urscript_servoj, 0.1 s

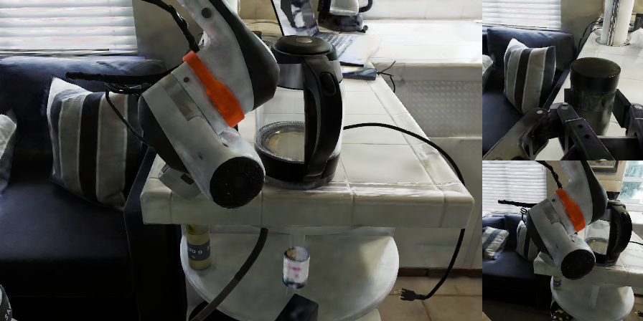R joints -33 -6 -7 -156 89 103 30, 449 -66 408, 72 67 -18, 68 -73 -1, 43. Camera -187 -509 753, 77 41 -49, 47 -88 0
servoj([-0.5843, -0.0975, -0.1274, -2.7193, 1.5580, 1.7928, 0.5281])
rq_move(130)

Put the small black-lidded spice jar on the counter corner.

servoj([-0.5568, -0.0728, -0.0995, -2.7151, 1.6377, 1.8278, 0.5041])
rq_move(246)
